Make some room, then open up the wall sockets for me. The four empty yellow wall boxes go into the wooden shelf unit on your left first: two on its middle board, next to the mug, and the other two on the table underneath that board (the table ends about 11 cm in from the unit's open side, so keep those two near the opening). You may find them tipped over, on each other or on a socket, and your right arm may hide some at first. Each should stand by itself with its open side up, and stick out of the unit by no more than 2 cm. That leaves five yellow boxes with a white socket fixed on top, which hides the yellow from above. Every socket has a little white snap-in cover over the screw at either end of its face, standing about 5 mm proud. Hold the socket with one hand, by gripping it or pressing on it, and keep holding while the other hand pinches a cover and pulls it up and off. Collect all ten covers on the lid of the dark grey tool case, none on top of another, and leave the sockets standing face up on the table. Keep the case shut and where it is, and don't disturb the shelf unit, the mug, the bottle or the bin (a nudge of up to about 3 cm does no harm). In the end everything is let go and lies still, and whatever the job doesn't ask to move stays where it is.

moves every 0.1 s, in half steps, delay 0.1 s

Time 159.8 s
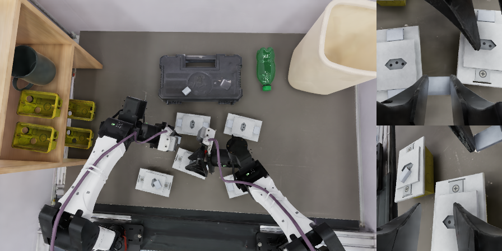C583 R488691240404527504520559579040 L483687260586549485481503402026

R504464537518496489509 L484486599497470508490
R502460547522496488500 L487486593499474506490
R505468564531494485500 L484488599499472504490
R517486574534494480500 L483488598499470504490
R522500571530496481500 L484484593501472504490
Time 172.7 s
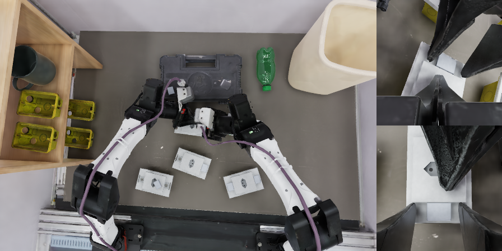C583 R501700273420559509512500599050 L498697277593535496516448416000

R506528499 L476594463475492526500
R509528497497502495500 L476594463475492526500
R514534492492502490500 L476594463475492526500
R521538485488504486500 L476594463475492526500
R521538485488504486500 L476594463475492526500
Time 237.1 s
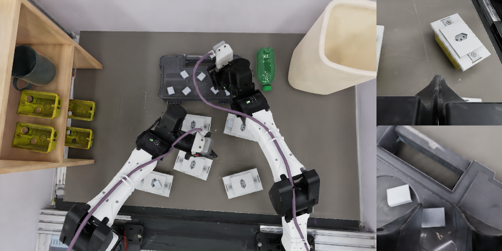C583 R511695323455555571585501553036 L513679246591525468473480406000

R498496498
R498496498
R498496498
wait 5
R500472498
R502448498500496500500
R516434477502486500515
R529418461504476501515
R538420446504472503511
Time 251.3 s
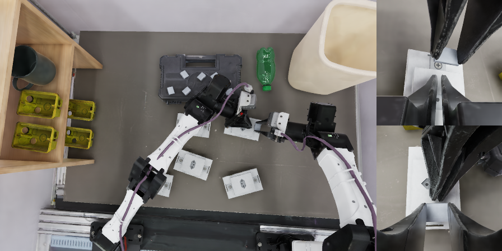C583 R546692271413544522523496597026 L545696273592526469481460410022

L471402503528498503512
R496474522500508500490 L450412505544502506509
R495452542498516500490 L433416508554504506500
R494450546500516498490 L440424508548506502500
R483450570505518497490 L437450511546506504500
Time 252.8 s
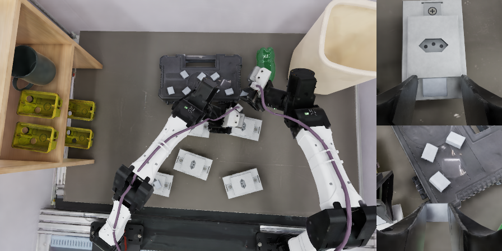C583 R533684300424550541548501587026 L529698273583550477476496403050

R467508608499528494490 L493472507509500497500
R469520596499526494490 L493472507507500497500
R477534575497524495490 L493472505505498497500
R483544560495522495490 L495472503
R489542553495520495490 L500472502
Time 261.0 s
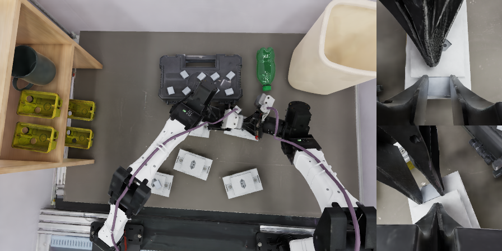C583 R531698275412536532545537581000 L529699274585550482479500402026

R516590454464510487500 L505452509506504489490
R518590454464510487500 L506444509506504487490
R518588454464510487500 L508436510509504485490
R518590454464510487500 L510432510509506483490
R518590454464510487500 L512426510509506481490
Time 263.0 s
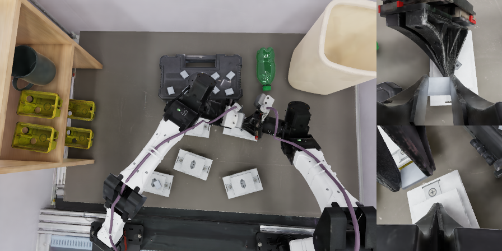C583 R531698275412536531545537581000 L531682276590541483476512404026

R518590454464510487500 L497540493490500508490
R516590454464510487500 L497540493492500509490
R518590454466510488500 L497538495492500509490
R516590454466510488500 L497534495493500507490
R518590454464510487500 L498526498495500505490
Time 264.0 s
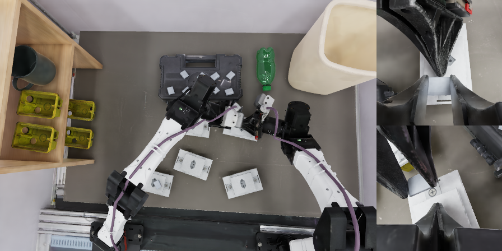C583 R531698275412536531545537581000 L530688275588543480476505403026

R518590454464510487500 L501494504
R518590454464510487500 L502496502
R518590454466510488500
R516588454466510488500
R515560462471508491500 L490486510502492502490
R512530468479506492500 L480474519501486504490
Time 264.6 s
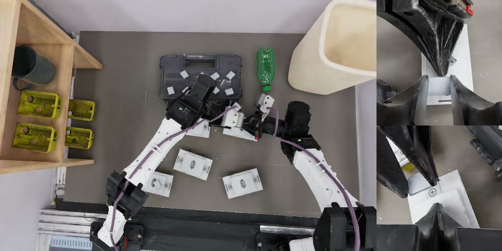C583 R531698275412536531545537581000 L530687275588543481476506403026

R511518472483506495500 L476470522499484504490
R508490479491504496500 L465464534499478504490
R506464489498500500500 L453458547499474504490
R503452492504500501500 L455454547499476504490
R505440497506498501500 L449452556499472504490
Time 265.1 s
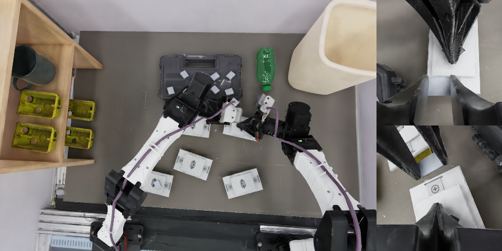C583 R532698274413538531546539580000 L527689280587547487484504401026

R503438496 L446450562502470502490
R513434482503508494540 L442460565499468504490
R520430465500518488540 L435468568497464504490
R535438439500528480540 L436466572499464504490
R545456419497536473540 L439468570499464504490
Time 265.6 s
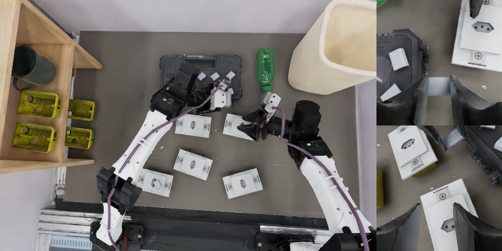C583 R533684274415538536549532581040 L517688291586551501500502400026

R539496428488532478540 L458466553502474500490
R541516428484534477534 L456478551500474500490
R544524426482536476511 L452492550498472502490
R537532429481530480506 L461492546498476500490
R540514424488534478500 L456500551500472500490
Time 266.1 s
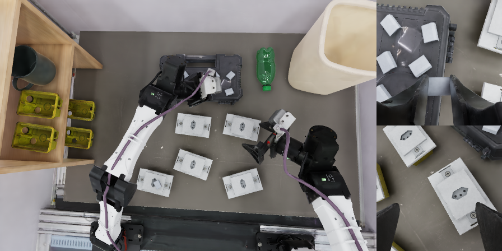C583 R540676262429548552566522572088 L509686299584553513515501401026

R544510425490536476500 L456508553500472500490
R537522431485532479500 L466510545500476500490
R541520432485532479500 L470524533498478500490
R541524438485532479500 L475534524496480499490
R542532434483532479500 L479542517496480499490
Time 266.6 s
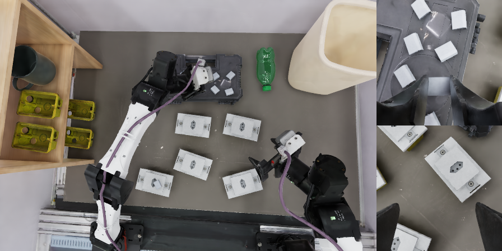C583 R545671252444554563579511561088 L503687306581554523526502404026

R534534447486526485500 L483524515498484500490
R530532455486524487500 L487506518502486498490
R529538461486522489500 L489490518505490497490
R525536460486520489500 L489494514505492497490
R523532463488518490500 L490498510503492496490
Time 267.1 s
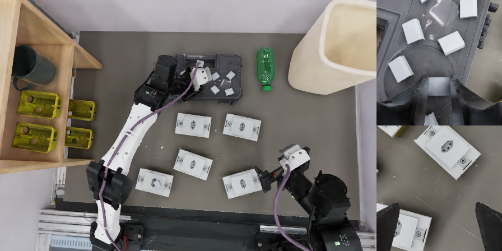C583 R550670244457559568586504550088 L502693307579556526531500405026

R520530467489518492500 L488500508501492496490
R519532471487516492500 L488500508501492496490
R519532471489516492500 L488496508503494496490
R519532473489516492500 L488496508503494496490
R516530477491514494500 L488494508502494498490
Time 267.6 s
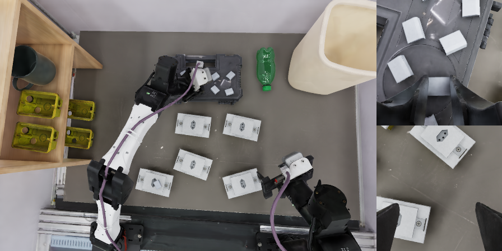C583 R551669240463561570589501546088 L502695307579555527532500405026

R513532482491512496500 L488492508502494498490
R513534486488510498500 L489490506502494498490
R508536489488508498500 L491490506502494498514
R508534489490506498500 L491490506503494496510
R508532491490506498500 L491488506503494496509
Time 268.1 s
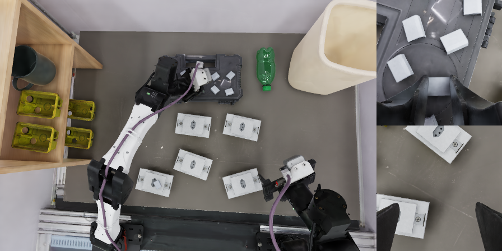C583 R552668239466562571590500544088 L502696308579556527533500406031

R506532491490506498500 L493484507
R505528493492506499500 L495482503
R503520496494504499500 L498484502
R502510498 L502484500
L502486500
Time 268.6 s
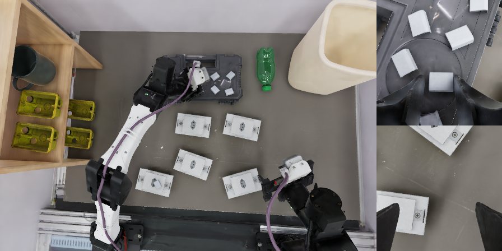C583 R553672237468565569591501541088 L500695308578555530535500406035

L502492500
hold
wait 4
L502476498
L501450496
L485422469
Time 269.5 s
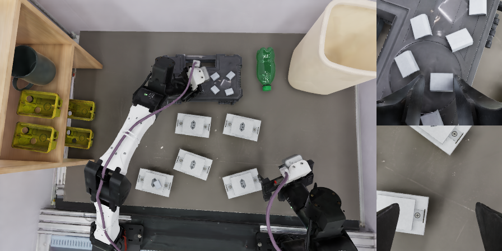C583 R553673238468565569591501541088 L500694308578554530535500406035

L469402444
L457412419498502500540
L452434414498502502540
L456472425496502501540
L468510441491504503515
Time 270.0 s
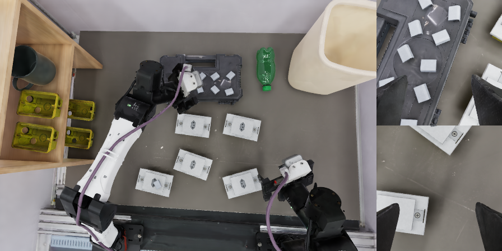C583 R553673238468565569591501541088 L495675299579552533536503407076

L476524451491504503511
L481520460494504501500
L482510462496506501500
L487496471
L490494476502506498500
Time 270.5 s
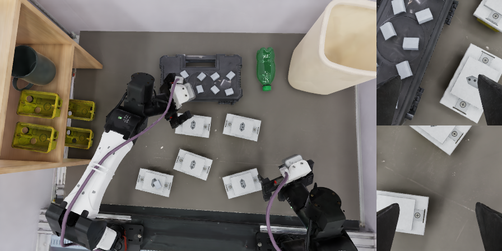C583 R553673238468565569591501541088 L489675290577555531537500407088

L490504474
L490510474498506500500
L492510478
L492508478
L495508483
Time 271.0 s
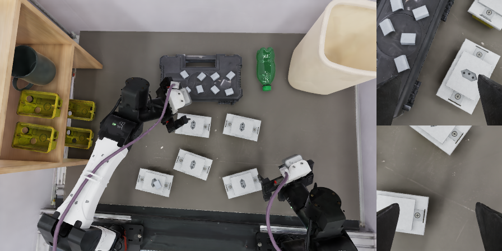C583 R553673238468565569591501541088 L487673286577555531537501407088

L498508489
L501510494
L501514494
L503514494
L503514494
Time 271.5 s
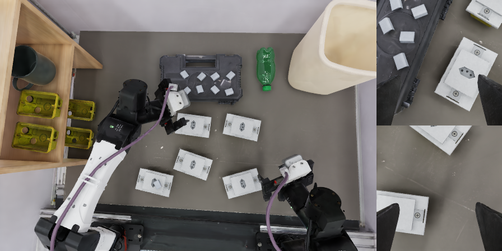C583 R553673238468565569591501541088 L487672285578555532537501407088

L503514494
L501512496
L500510498
L500506500
L502506502
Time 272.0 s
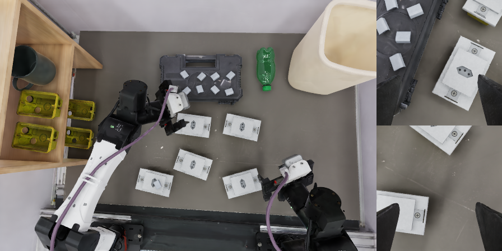C583 R553673238468565569591501541088 L487673284579554530535501406088

L500506502
L500506502
L500506502
L500506502
L500506502
L500506502
L500506502
L500506500
L500506500
L500506500
L500504500
L500504500
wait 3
L491506472498498502460
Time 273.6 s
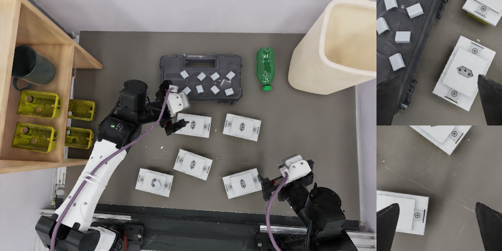C583 R553673238468565569591501541088 L487674285579554529535501406088

L479512446497498504460
L474512428497498506467
L471486422503498505495
L472464428511498504500
L473470426513500506500
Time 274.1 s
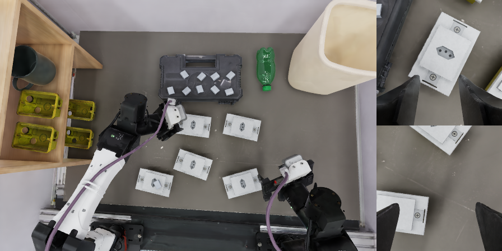C583 R553673238468565569591501541088 L483681273577559525535494406045

L471482422511500508500
L472492420508500510500
L470498417506500509500
L472498418506500509500
L471500414506500509500
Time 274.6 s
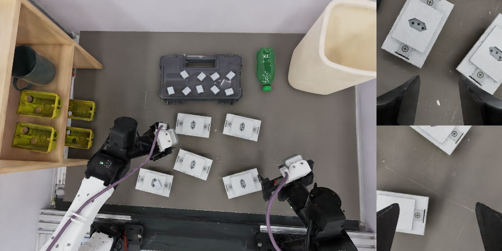C583 R553673238468565569591501541088 L476681256574561526536496407045

L471502414504500511500
L469506411502500511500
L467508411500500512500
L465514409498500512500
L466520407498500514500
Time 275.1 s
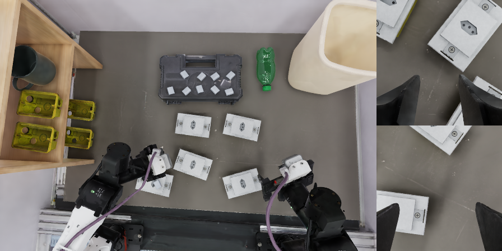C583 R553673238468565569591501541088 L471682242573563527536499407045

L465524409498500514500
L468526415496500513500
L471522434496498511500
L477528449496498511500
L483534460494498511500
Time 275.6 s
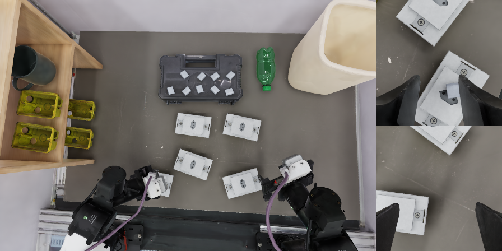C583 R553673238468565569591501541088 L466685228570566527535501406045

L486536465494498511500
L487532471496498509500
L488524478499498508500
L489518482
L492514486
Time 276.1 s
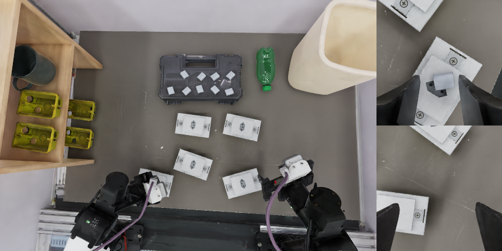C583 R553673238468565569591501541088 L464691223568570524535499406045

L492514486
L494514487
L497508491
L499502496
hold
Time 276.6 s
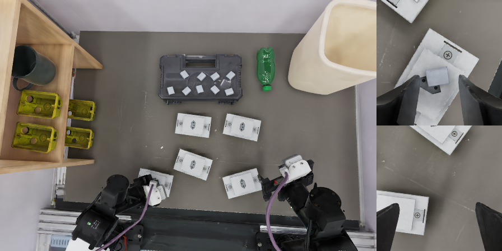C583 R553673238468565569591501541088 L463694221567570524535499406045

hold
hold
hold
hold
hold
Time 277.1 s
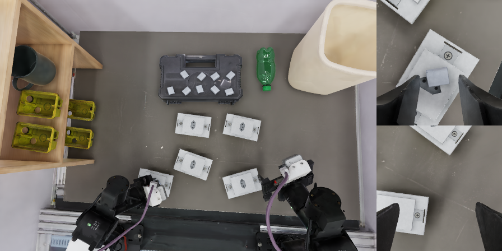C583 R553673238468565569591501541088 L463694221567570525535500406045

hold
hold
hold
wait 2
L503506505498484500500
L505514509498468500500
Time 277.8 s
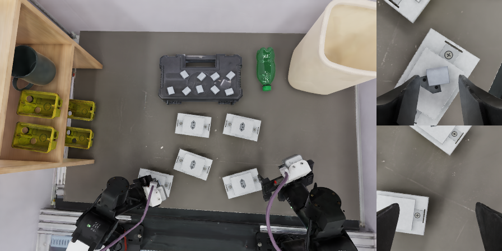C583 R553673238468565569591501541088 L463694221566571526536500407045

L505520509500470500500
L500520514502476500500
L499514518502484498500
L499514516502490498500
L500510512502494498500
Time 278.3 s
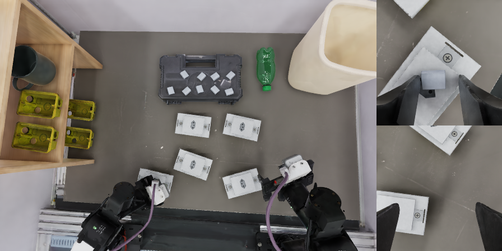C583 R553673238468565569591501541088 L464698220562571532546500411045

L498508510
L499504508
L497504506
L497504506500498502460
L497504506500498502460
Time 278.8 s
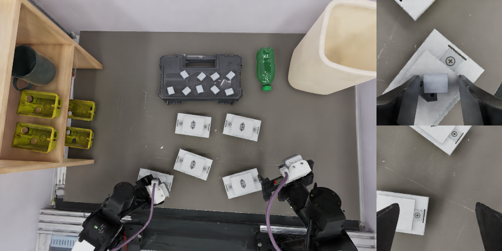C583 R553673238468565569591501541088 L464698221563570534547500412033

L497504504500498502467
L496504501498498502475
L496504499498498502475
L496504499498498502475
L496504499
L496504499
L496504499
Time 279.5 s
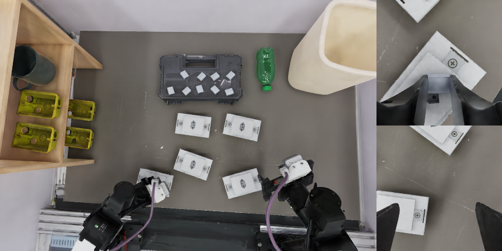C583 R553673238468565569591501541088 L465698222563570535548501412026

L496504497
L496504497
L496504497
L496488497
L497470495
L497456495
L500442498
L505442505505502497490
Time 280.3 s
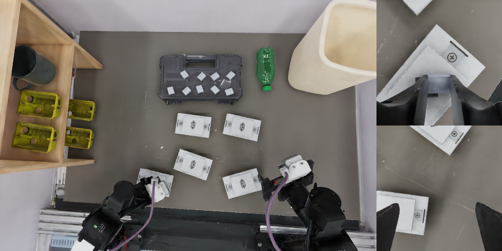C583 R553673238468565569591501541088 L463698221560573533549499413026

L509450508509502494490
L509462506509502494490
L511466508509502494490
L512466510509504494490
L514466511510504492490
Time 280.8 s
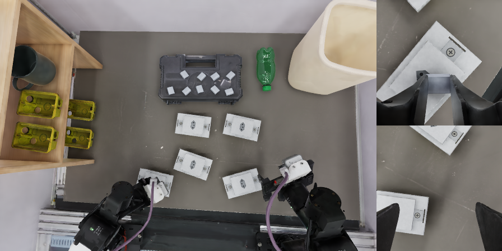C583 R553673238468565569591501541088 L462695220558575532550498413026

L514466511510504492490
L513474508507504493490
L509484504505504495490
L508494499
L507500497
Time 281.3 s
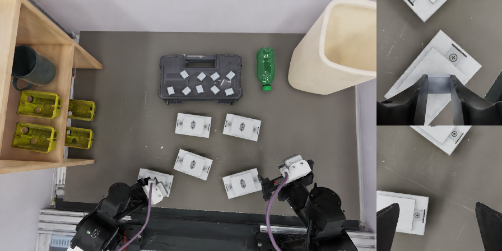C583 R553673238468565569591501541088 L463691222560572535549501413026

L504500499
hold
hold
hold
hold
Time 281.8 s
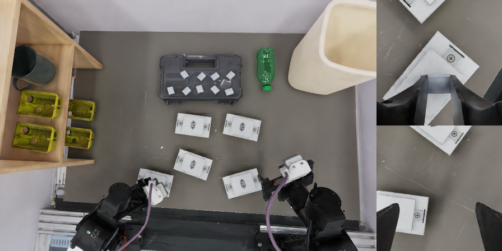C583 R553673238468565569591501541088 L464691221562571534548500412026

L504480535502490500490
L506460568502482498490
L507460597502476498490
L503472610502472498490
L499492608502470498490
L496498579500476500490
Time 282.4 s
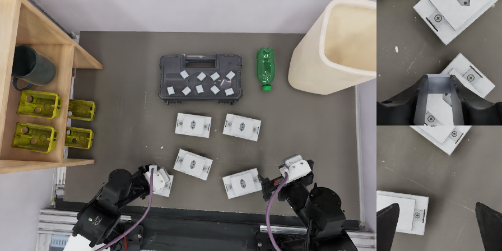C583 R553673238468565569591501541088 L466686234560570538554500416026

L497496583502476500490
L498490589504474499490
L498492605504472499490
L495496586504474499490
L493496586504474501490
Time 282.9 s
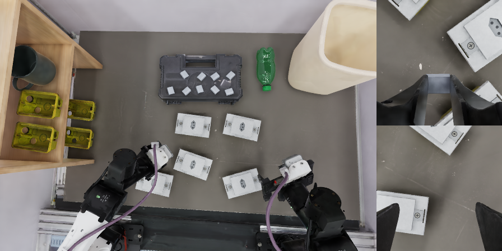C583 R553673238468565569591501541088 L468686250556570545562500422026

L494494588504472499490
L496492605504470499490
L491496588502474500490
L489498585502472500490
L491496588502472500490
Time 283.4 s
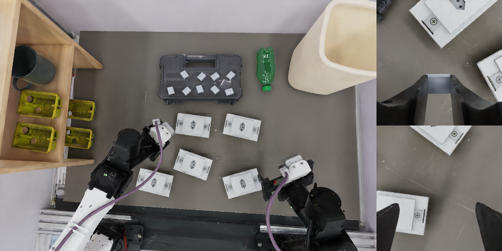C583 R553673238468565569591501541088 L469686264552569551569501428026

L492496602502470498490
L489500583500474500490
L487502583500472500490
L487500585500472500490
L490496602502468500490
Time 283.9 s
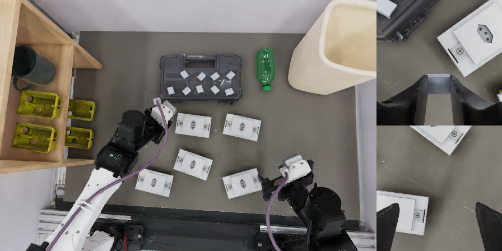C583 R553673238468565569591501541088 L471685278548568556576501434026

L486504581500472500490
L482508578498472500490
L482506580498472500490
L484500599500468500490
L483506574498472502490
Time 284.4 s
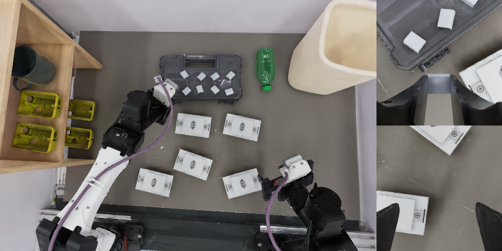C583 R553673238468565569591501541088 L473683294543565563582501442026

L480516568493472503490
L480518569491470503490
L482514590494468501490
L478520569493472503490
L473534558491472503490
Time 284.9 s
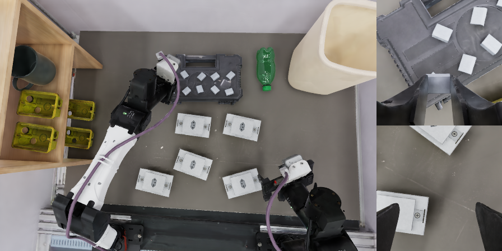C583 R553673238468565569591501541088 L475682311538562568587501451026

L471542548489472502490
L476538555491472503490
L475540550493474503490
L473538538491476503490
L471538523493480503490
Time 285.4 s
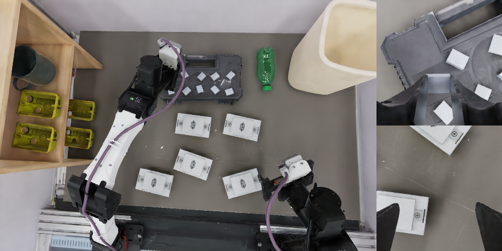C583 R553673238468565569591501541088 L476686321532563571591500458026

L471534515493482503490
L472534509495482503490
L474536510495484503490
L474540512496484501490
L476542512498484502490
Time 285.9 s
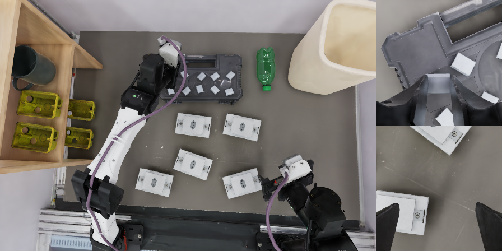C583 R553673238468565569591501541088 L475689322530564571592500461026

L476542512498484502490
L474540510497484504490
L475538506495486503490
L475540502493486503514
L475540502493488503510
